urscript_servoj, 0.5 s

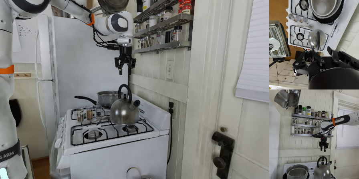R joints -10 7 17 -95 -2 102 100, 596 66 324, -1 0 -100, 100 -5 -1, 60. Camera 67 -654 390, 63 75 -18, 77 -64 2
servoj([-0.1694, 0.1215, 0.2985, -1.6646, -0.0405, 1.7718, 1.7528])
rq_move(79)

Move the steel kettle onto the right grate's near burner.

servoj([-0.1813, 0.1329, 0.2989, -1.8099, -0.0501, 1.9288, 1.6958])
rq_move(78)
